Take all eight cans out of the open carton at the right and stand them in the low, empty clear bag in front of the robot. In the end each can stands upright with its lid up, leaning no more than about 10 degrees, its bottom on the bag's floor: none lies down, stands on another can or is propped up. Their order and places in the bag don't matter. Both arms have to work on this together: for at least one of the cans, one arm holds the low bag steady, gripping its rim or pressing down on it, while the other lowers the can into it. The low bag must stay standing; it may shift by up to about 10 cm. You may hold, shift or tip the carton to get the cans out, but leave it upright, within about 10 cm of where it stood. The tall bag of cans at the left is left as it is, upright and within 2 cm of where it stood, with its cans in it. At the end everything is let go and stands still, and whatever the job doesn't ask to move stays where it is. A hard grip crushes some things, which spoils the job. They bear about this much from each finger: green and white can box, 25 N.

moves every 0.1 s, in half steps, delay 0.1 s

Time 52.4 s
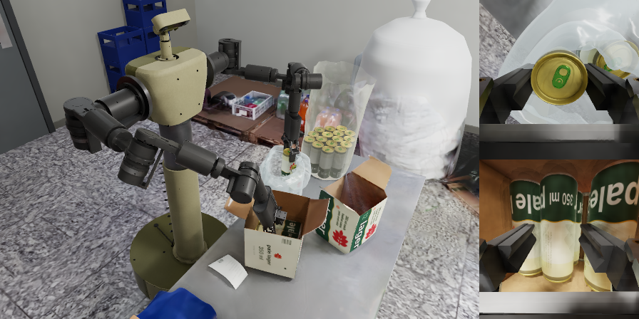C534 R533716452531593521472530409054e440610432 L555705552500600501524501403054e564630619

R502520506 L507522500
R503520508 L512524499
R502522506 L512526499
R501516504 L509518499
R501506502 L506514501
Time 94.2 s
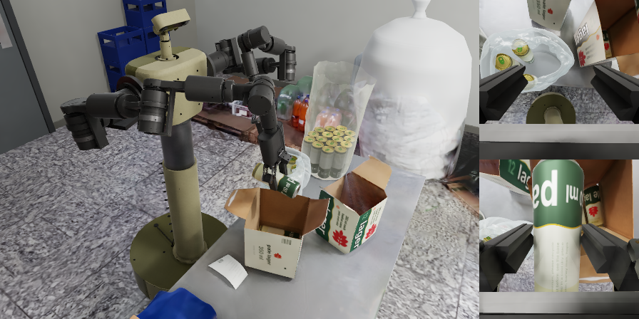C534 R532669464518598512442520421056e446586455 L528659524527590466448484416075e552605599

R500500522519518504490 L498482490497508495500
R499498527526524506490 L499484491498508494500
R499500530526524506490 L496484491497508495500
R501502529526524506490 L496482491498508497500
R501500526526524506490e496508488 L497484492498506497500
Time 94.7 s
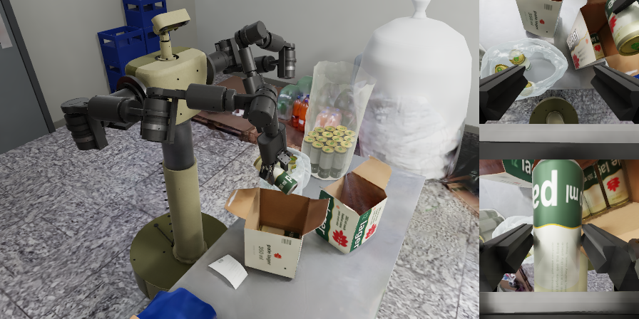C534 R532669472518594529426532440056e446590452 L527655521529587461440484421075e551602599

R499500527525524507490e493502486 L497484492497506495500
R498498526525526507490 L498484490497508495500
R501498529526524506490 L498484490497508495500
R501498526526524506490 L497484492497508495500
R501498526526524506490 L496482491498508497500
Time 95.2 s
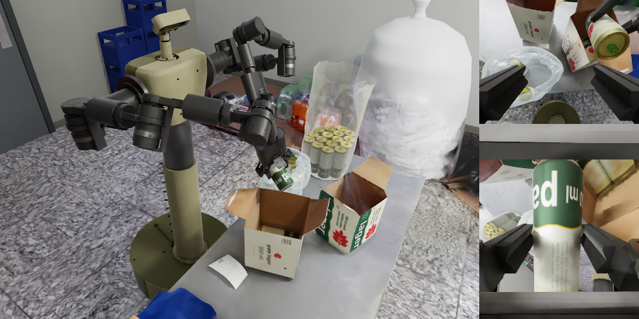C534 R532669480521586547413538469056e444592446 L526650519530585456434485426075e550600599

R502498523522522504490 L496480488497510495500
R501498519519520504490 L496476488495510493500
R500498514517516503490e484494484 L498480490497510495500e497482507
R501482533515514504490e487480495 L493468483494516492500
R499466554518516505490 L491454477491520487500
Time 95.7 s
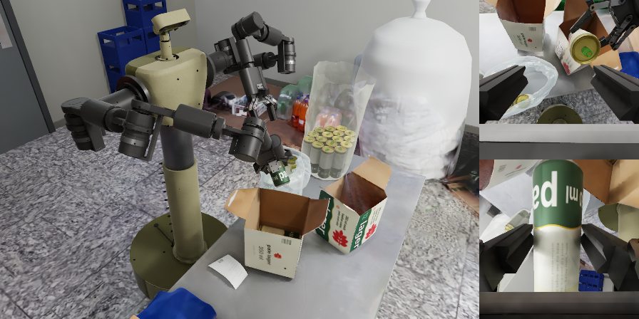C534 R532668486527577557408538493056e439592439 L525644515529581449425486435075e550597601

R500464553516514501490 L491458477492518489500
R501470540511512502490 L494466480493516490500
R502484520506506501490 L496482491497508495500
R501496504 L502496499
hold
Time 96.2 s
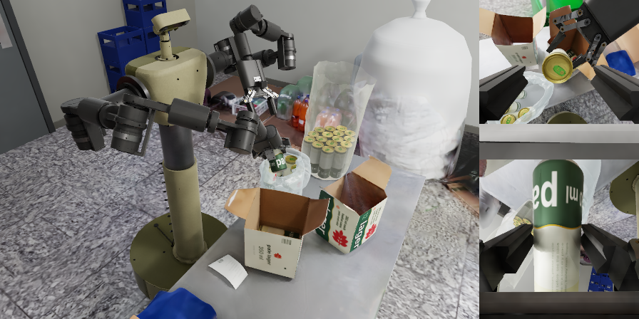C534 R532662496530573562407536503056e435587438 L523637511528576442418489445075e550594602

hold
R494478509
R490458517497500499490
R489452520
R488454521
R487456526
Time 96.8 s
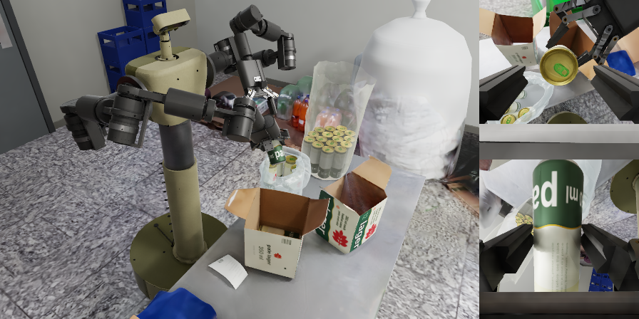C534 R530653499531573560407537503056e433582439 L523637511528576442418489445075e550594602

R484454533
R492472520
R501494504
hold
Re499492506
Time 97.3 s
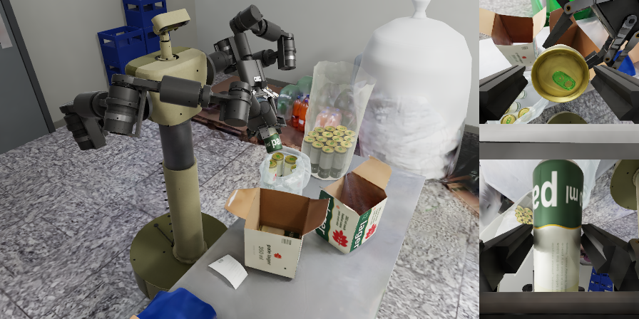C534 R528647503531573561407537503056e431577441 L523637511528576442418489445075e550594602

L499500498500500500465
L500500500500500500465
L500500500500500500474
L500500500500500500487
L500500500500500500487
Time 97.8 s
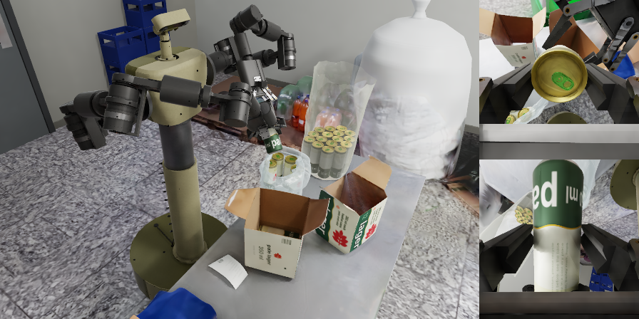C534 R528647503531573561407537503056e431577442 L523637511528576442418488445054e550594602

L500500500500500500487
R500500500500500500523
R500500500500500500523
R500498500500500500519
R500500500500500500507
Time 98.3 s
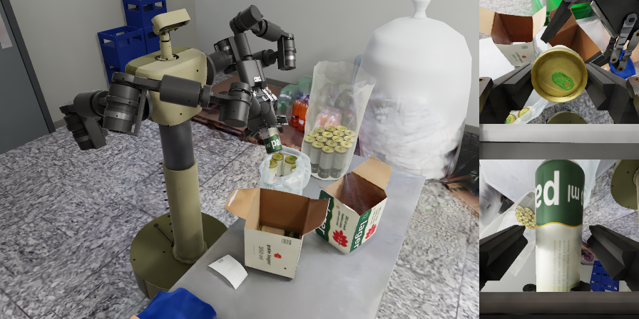C534 R528647503531573561407537503076e431577442 L523637512528577442418489445054e550594602

hold
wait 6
L507512503506500501490e500502500
L522542511519498504490e502508496
L539574524536498509490e503518493
L545596537546498517490e504524492
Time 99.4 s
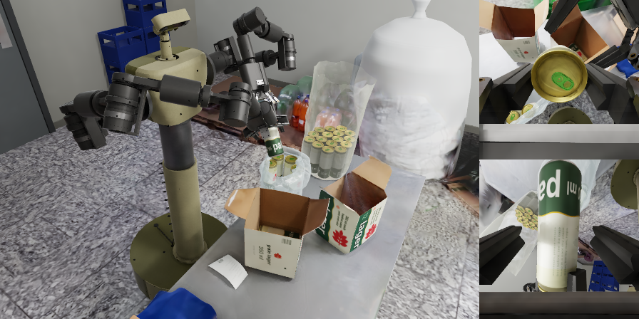C534 R528647503531573561407537503076e431577442 L528645514526585454418494444054e550596601

L544600545546496521490e504528492
L538594547543498526490e504530492
L529578541535500526490e504528492
L519556531525500522490e503522493
L508532519513500515490e502512496
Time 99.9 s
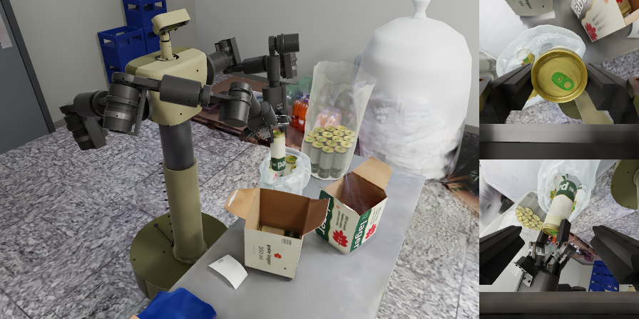C534 R528647503531573561407537503076e431577442 L537668525506599488418498442054e551602599

L503512508505498507490e502504499
hold
hold
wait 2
R499508496494498499500e501498502
R499526481483488493500e505502504
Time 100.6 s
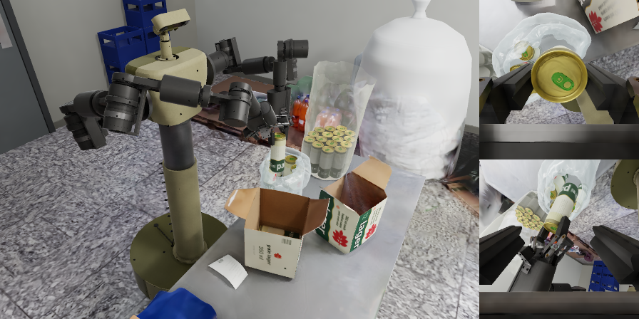C534 R528647503531573560407537503076e431577442 L538669526504599490419497442054e551604599

R498550462470474484500e510506508
R499568442457464481500e514508510
R500576427447456480500e519512513
R502578411441450482500e523514516
R505574399438446485500e524516517
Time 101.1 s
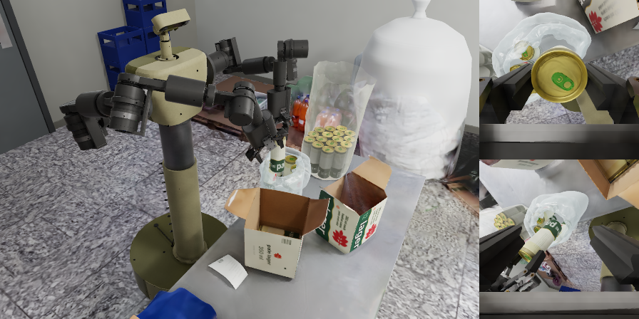C534 R528664485528590535423542452076e435579445 L538669526503599490419497442054e551604599

R508564392439444489500e524516517
R510550391441446492500e521516517
R510536395446450496500e517514515
R510522410456458499500e516512513
R508512434467470501500e512510511
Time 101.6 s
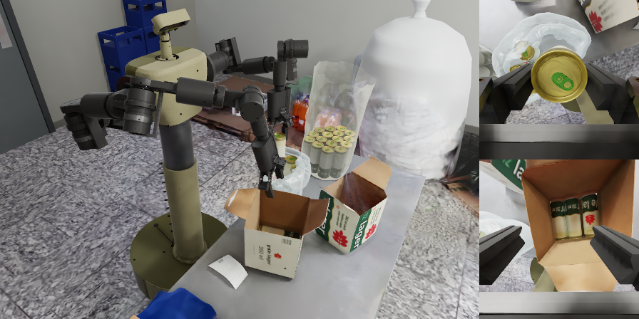C534 R530676459525597501459511410076e439582448 L538669526503599490419497442054e551604599

R505506462480484502500e507506507
R501502487493494500500e504504502
hold
hold
hold
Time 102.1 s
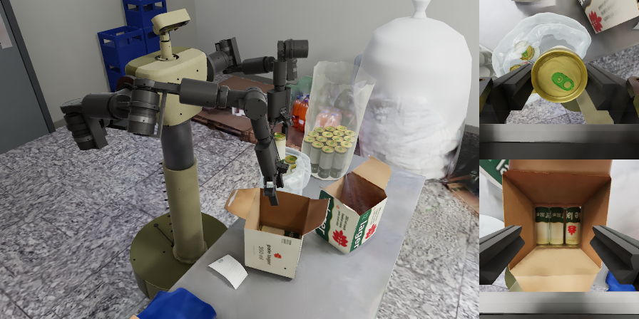C534 R531677453525596491470499405076e441583449 L538669526503599490419497442054e551604598

hold
R501512502503500501480 L496502491
R503524501503500501480 L493504483
R501530502503500501485 L495506482
R501528502504500499500 L495506482
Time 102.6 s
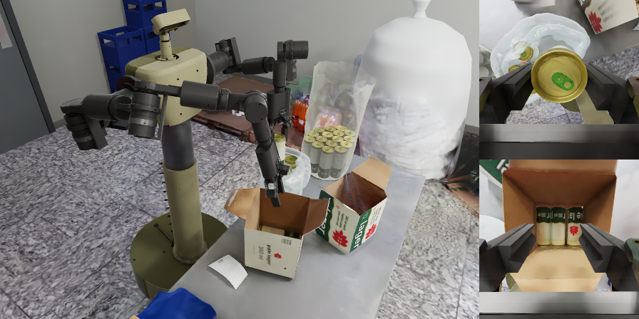C534 R532680453525597493470501405053e441585448 L537670524503600491419497441054e550604597

R500528500 L494504480
R500526500504500499500 L495504482
R500526500 L496512491502502499490
R502528499504500499500e502506499 L499520496
R501528502e502506499 L499522496
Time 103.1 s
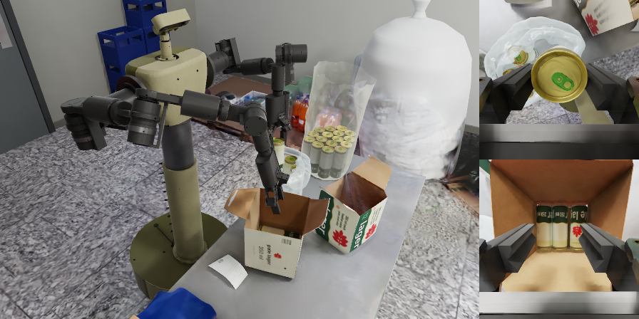C534 R532688454526597497470505405054e442589445 L536673520503600491419498442054e547605593

R500526500504502499500 L499522496503500501490
R502526499 L501522497
R500528500504500499500 L501520497
R501528502 L502520496
R500520500 L501516497501500502490
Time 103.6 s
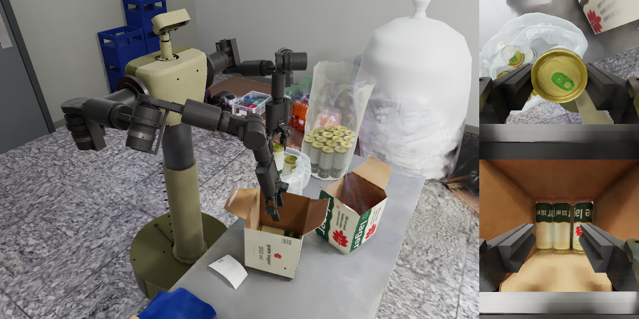C534 R532695453526597500469508405054e443592444 L536678519503600493419498442054e547607592

R501520502503500501500 L501514497
R501526502504500499500 L501518494e495498496
R501528502 L500520493503500501490e494500495
R500528500504500499500 L501518494
R500528500 L501520494
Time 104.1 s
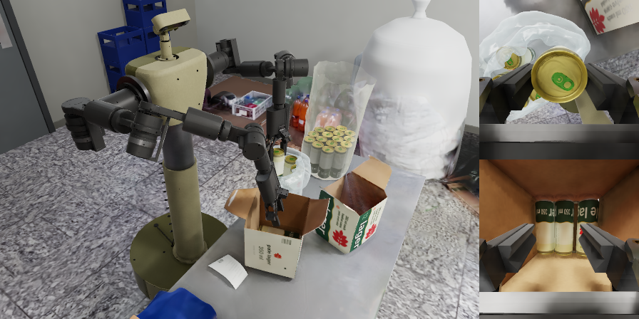C534 R533702454527596503470511405054e443597442 L536683518502600494419499441054e546609591

R500528500504500499500 L501520494
R501528502 L501520494
R500526500503500501500 L499518496503500501490
R500526500504500499500 L499518496
R501528502 L500520493
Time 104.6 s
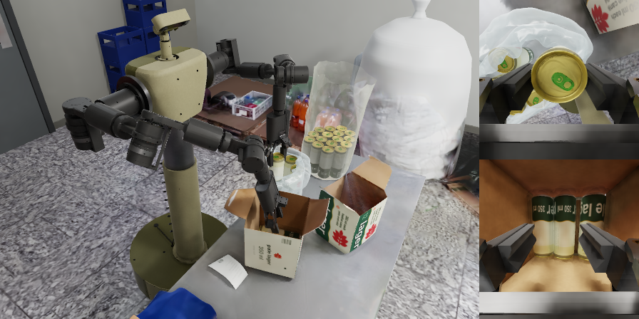C534 R533709454527596506470514406054e444602440 L536689517502600496419499441054e545612589

R501528502504500499500 L501520494
R501528502 L501518494501500502490
R500528500504500499500 L500520493
R501528502 L500520493
R500528500503500501500e504516502 L501520494503500501490
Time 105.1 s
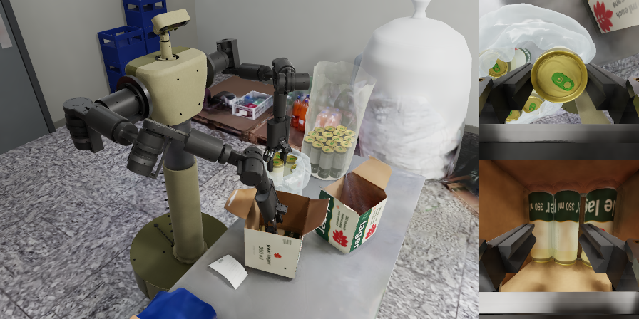C534 R533717454528596510470518406054e444608438 L536694515501600496419499441054e543615587

R500526500504500499500 L501518494e489500491
R501526502 L498518494e493500493
R499528503504500499500 L501520494
R499528503 L501522494503502501490
R501528502504500499500 L500522493
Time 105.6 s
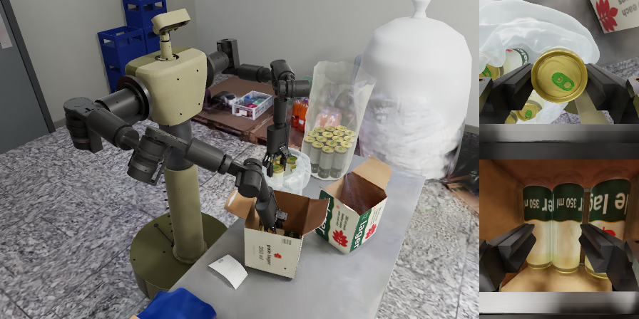C534 R533724455528595513471521407054e445613437 L537699513501600498419500442054e541617585

R501528502 L500522493
R499528503504502499500 L500522493
R499528503 L500522493503500501490
R500524500502500499500 L499518496
R501512504 L499516496
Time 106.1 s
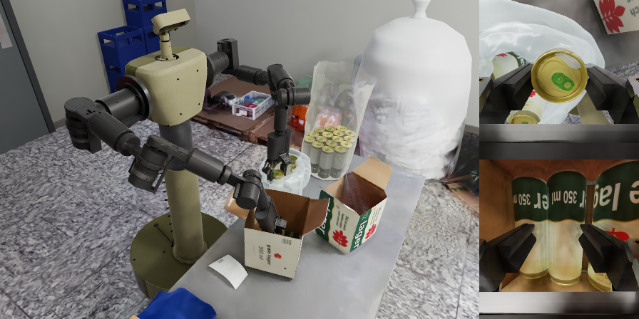C534 R534731455529594516471524407054e445618437 L537705512501600500419501441054e538620582

R502504510 L498518494
R499508496 L499522491
R495514482 L496526488
R494510487 L497518492
R498516497 L497516492
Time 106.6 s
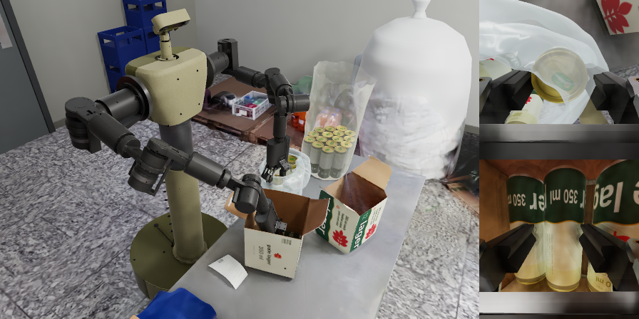C534 R534733454529594516471525408054e445621436 L536710510500600500419500442054e535623579

R502524503 L496522491
R501516504 L495514493
R499504503 L498506497e491494494
L501506497
L502504499
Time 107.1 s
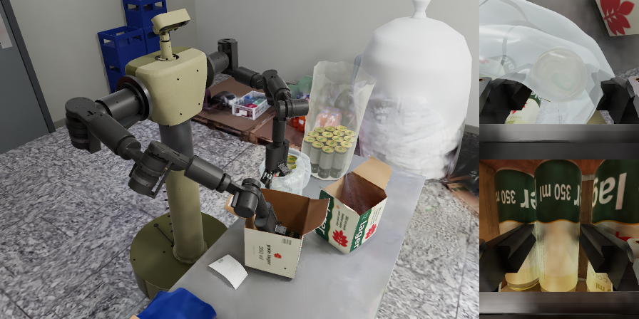C534 R534736453530594516470525408054e445623437 L535713508501600500419501442054e533625578

Re503492505
R500500500500500500486e503492505 L499500498500500500514
R499500498500500500486 L500500500500500500509
R500500500500500500490 L500500500500500500507
R500500500500500500490
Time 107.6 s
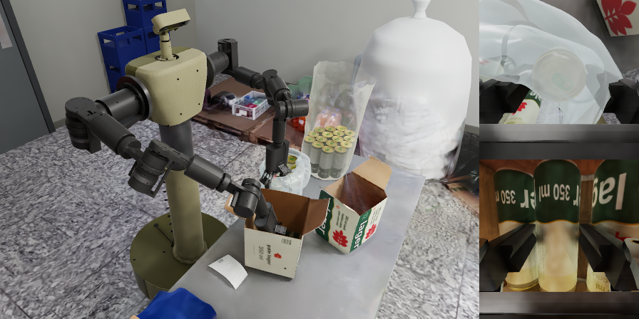C534 R534736453530594516470525408052e445622437 L536714508501600500419501442062e533625578

R498500501500500500490
hold
R502484499 L500490500
R502468499 L500480500
R499442498 L500466500
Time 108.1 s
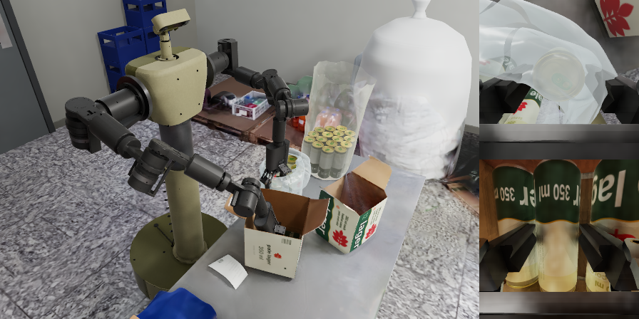C534 R533734454529595516470524408052e445618437 L536712508501600500419501442062e533623578

R502416499 L500454500
R502402499 L500442500
R502394499 L498432501
R502392499 L493424500489498495516
R502392499 L488420501480498492515
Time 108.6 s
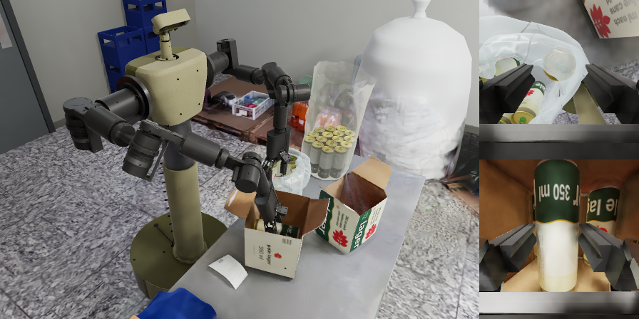C534 R533708454529595516471524407052e442604437 L534695508502600497419500441065e535613581

R502392499 L491418504476500490512
R502392499 L491418504475498488500e539428560
R502394499 L488418504475498488500e526428555
R500394500 L488416504478498489500
R500418517507506503490 L490428502480500489500
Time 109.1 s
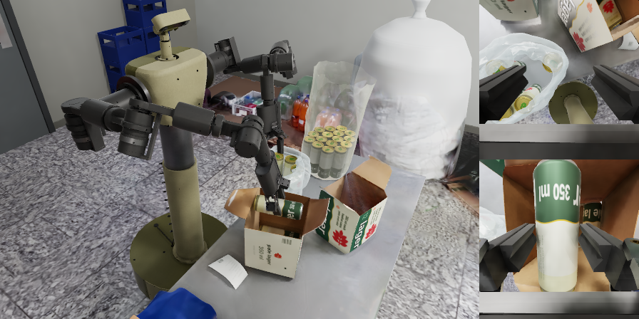C534 R533680453528595516470524408052e439590440 L530674510512596475421494440075e545597595

R500440532511510505490 L491440501482500491500
R498450553516516509490e510478535 L491446501483500493500
R496452568522522511490e511480536 L492446503484498494500
R498468553516516506490 L497468502492498496500
R499484527507508503490 L500492500
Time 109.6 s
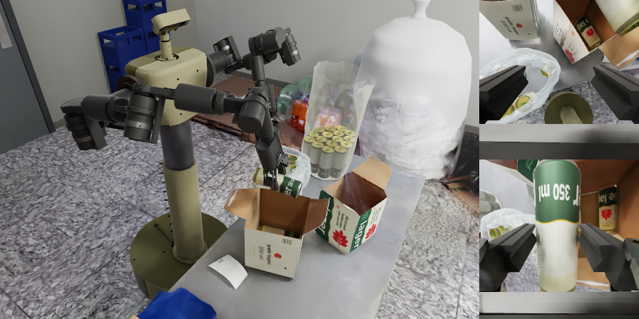C534 R532667466525593525455534417052e441586446 L528660510518591462421490440075e547589603

R500492517512512506490
R500496517516518509490
R499498520518518509490
R499498520518518509490
R498498518518518509490 L497488499496500498500
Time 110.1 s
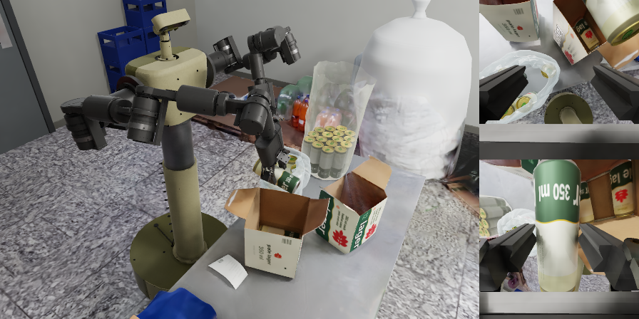C534 R532666469523592533442540429052e442587447 L528660510518591462421491440075e547588603

R498498518518518509490 L496476501493500497500
R499500520520522511490 L494472502493500497500
R500498522522524511490 L494472502491500497500
R500498524524524513490 L494472502491500497500
R500498524524526513490 L496472501492498496500
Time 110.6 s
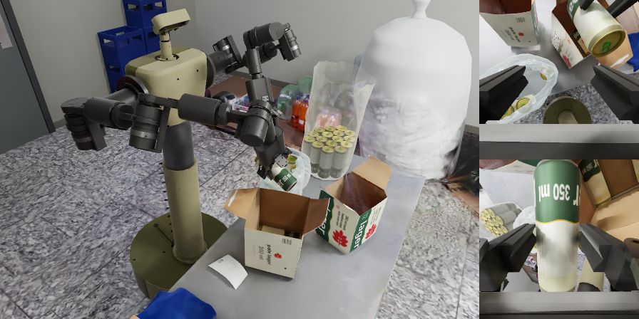C534 R532666476521586546425545451052e443591445 L527654511521588457421489440075e547585606

R500498524524526510490 L496474501492498496500
R499498520524524510490 L496472501492500496500
R498496521524524513490e489500484 L496472501492500496500
R499496523524524513490e487496485 L494474502492500496500
R501496512513514505490 L497484502
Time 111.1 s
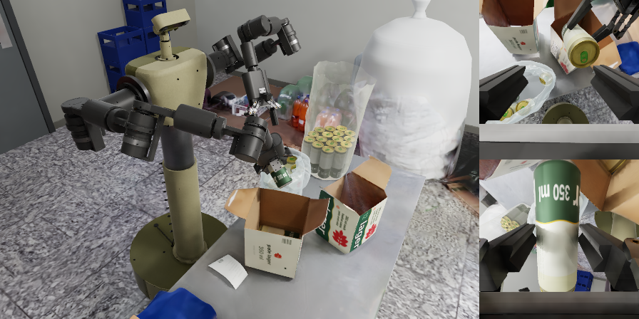C534 R531666483525576560411542484052e440593439 L525646511525583450421488440075e546580610

R499480530513514505490 L496472501492500498500
R497462558520522511490 L491452501487498495500
R498464553516518509490 L492456503488498494500
R501472536511512505490 L494468502489500495500
R501484516507506503490 L497484499
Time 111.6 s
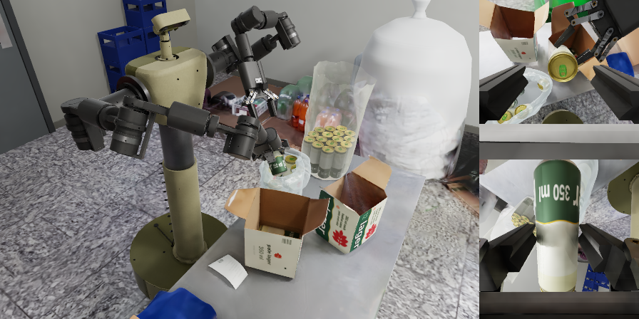C534 R530660493529570565407536502052e436589436 L524637511528577443421485441075e545577613

R499496503
hold
hold
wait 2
R497478509
R492458520497500499490
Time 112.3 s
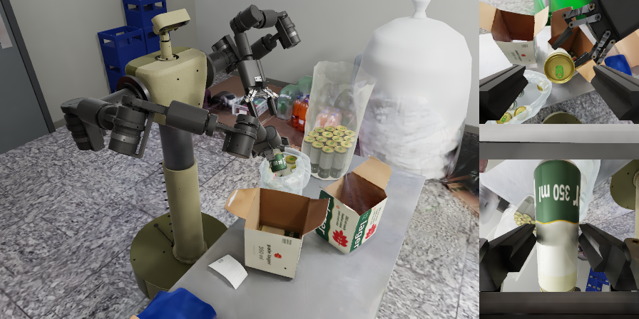C534 R530657494529570565407536504052e435587437 L523637511528576442421485441075e545576614

R490454524
R490456524497500499490
R488456528
R486454532
R491474518
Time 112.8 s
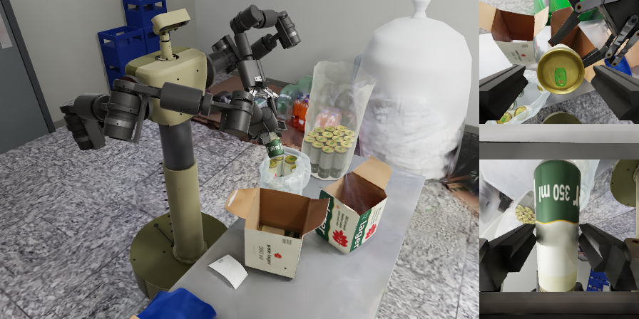C534 R527645501530571564407536503052e431580439 L523637511528576442421485441075e545576614

R498494504
hold
hold
L500500500500500500465
L500500500500500500465
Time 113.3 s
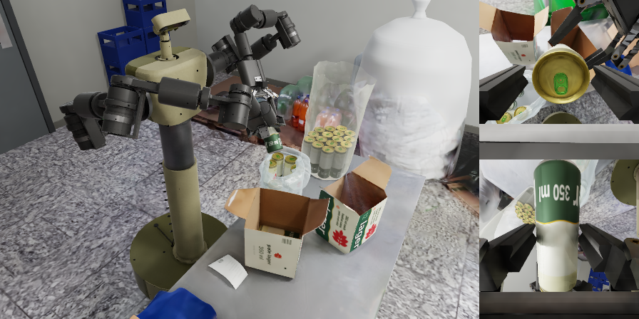C534 R527644502530571564407537503052e431578440 L523637511528576442421485441071e545576614

L498500501500500500474
L501500502500500500487
L501500502500500500487
L500500500500500500487
R500500500500500500526
R500500500500500500526
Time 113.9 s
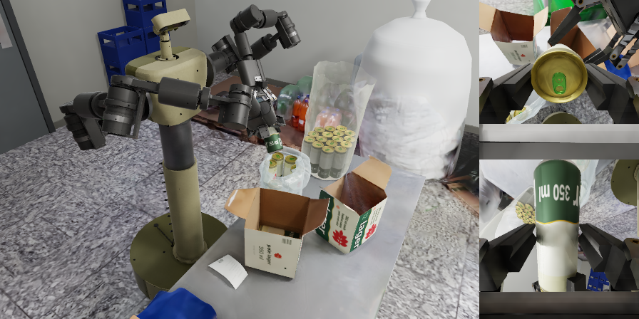C534 R527644502530571564407537503055e431578440 L523637511528576442421485441054e545576614

R500500500500500500522
R500500500500500500507
hold
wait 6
L508514504507498503490e498500494
L526548516522492507490e495506482
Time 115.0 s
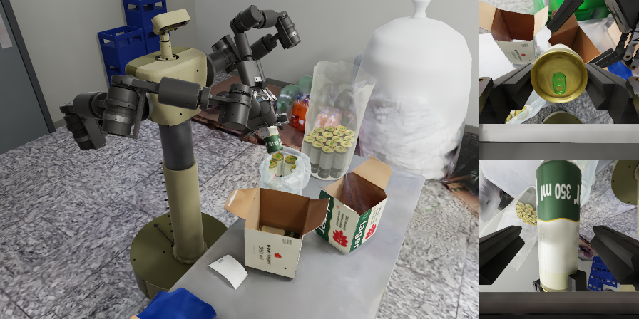C534 R527644502530571564407537503076e431578440 L523637512528577443421485441054e545577613

L542582532540484511490e490512465
L548602547550482519490e486518456
L541604552553482527490e487524453
L529590548549484532490e483528448
L516568537539486531490e483530451
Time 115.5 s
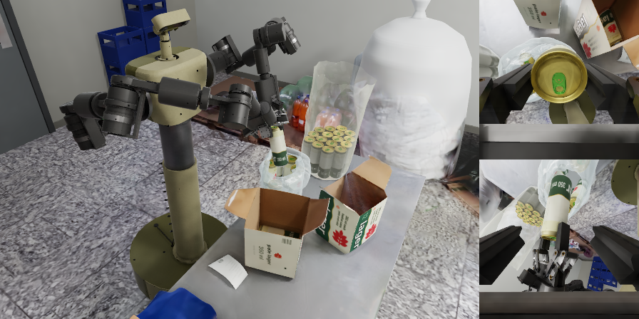C534 R527644502530571564407537503076e431578440 L536662523516598486432501427054e542581603

L508546521528490527490e484528455
L504528509518494522490e486522466
L499514503509496513490e492514481
L498506501e498506494
hold
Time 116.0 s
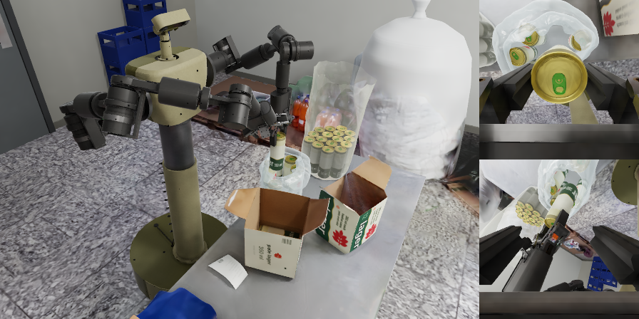C534 R527644502530571564407537503076e431578440 L537669526500600502436501423054e539586595

hold
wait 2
R499508496496498498500e501500502
R500530483483490493500e506500505
R502556464468478486500e514504512
R504574446456466482500e519506516
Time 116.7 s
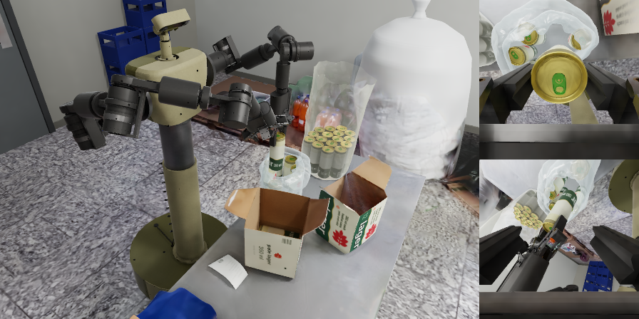C534 R527648499530575560409541494076e431578441 L537669526500600502436501423054e539586595

R505586426445458480500e522508521
R504588412440452481500e522508521
R508580399437448483500e523510523
R509568394436444486500e522510524
R512552394440444491500e522510524
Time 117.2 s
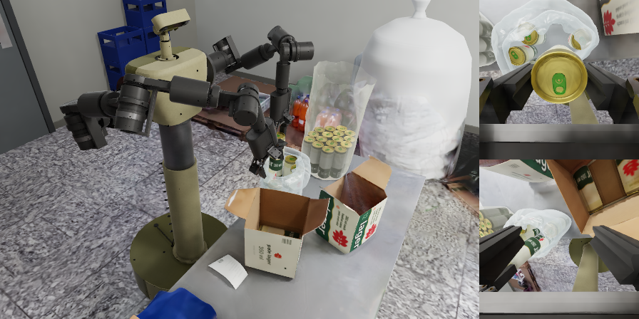C534 R529671473526594521438532428076e437580447 L537669526500600502436501423054e539586595

R514538400443450496500e522510524
R512524416453460499500e516508520
R509512435466470500500e512506514
R505506462481482501500e506504508
R503502486493494500500e503502505
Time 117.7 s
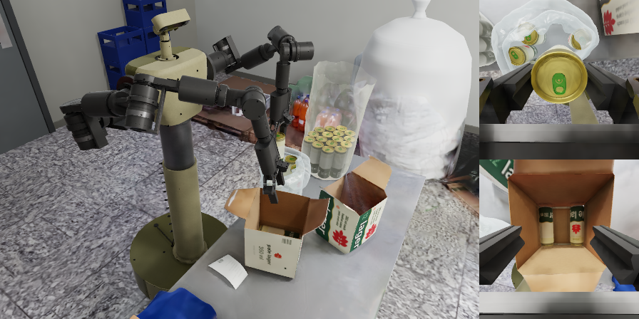C534 R532676453525596492469500405076e441581451 L537669526500600502436501423054e539586595

hold
hold
hold
hold
R503510508506500498487 L499506498
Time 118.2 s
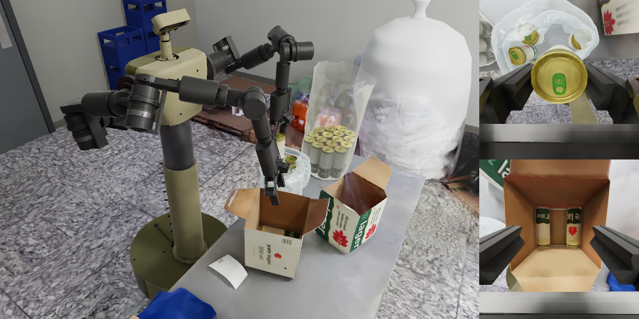C534 R532677453525596492469500405076e441582451 L537669526500600502436501423054e539587595

R505522514512500496487 L501512497
R505524514514500495491 L502514499
R505522511514500495500 L502512499
R505522511514500495500 L502514499
R504524512515500494500 L502516499
